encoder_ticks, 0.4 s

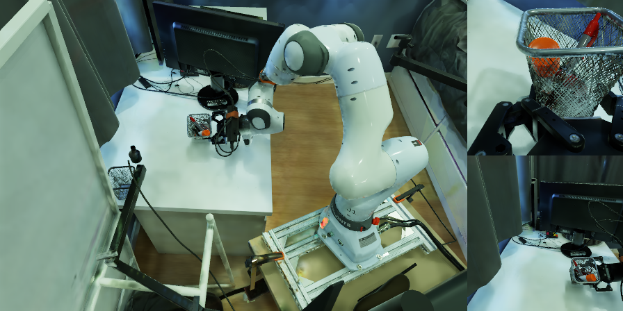R joints -1 45 11 -119 126 124 -20, 594 263 75, 53 79 -33, 81 -35 46, 77. Camera -237 499 1038, 54 -25 -80, -41 -91 0
2041,2561,2172,689,3486,3462,1816,77

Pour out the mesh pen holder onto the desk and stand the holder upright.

2070,2568,2179,719,3581,3507,1759,37
